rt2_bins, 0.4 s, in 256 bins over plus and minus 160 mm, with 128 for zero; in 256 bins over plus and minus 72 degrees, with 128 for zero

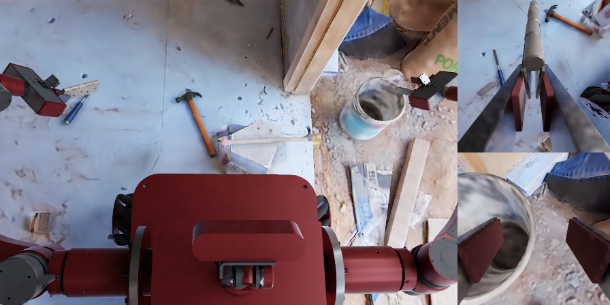R 619 -662 218, 51 39 -77, 62 -79 1, 60. L 481 474 391, 25 -35 -90, -71 -70 8, 11. Camera 21 61 1479, 26 -6 -96, -1 -100 6

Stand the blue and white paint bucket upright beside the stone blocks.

0 138 135 89 128 128 128 89 128 128 128 128 128 128 255
